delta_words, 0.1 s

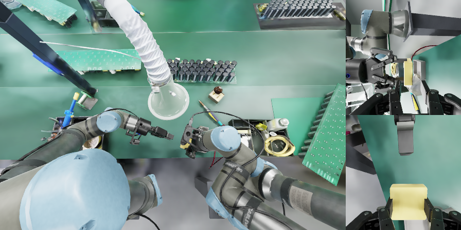R 77 709 101, -29 95 10, 34 1 94, 57. L -15 692 130, 91 31 -29, -30 95 9, 40. Camera 807, 0 94 34, 100 0 0

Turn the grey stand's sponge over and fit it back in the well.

R right 10 down 4 near 3 tipnear 2 cw 13 tipright 1 open 1 L left 58 up 12 away 20 tipaway 0 open 1
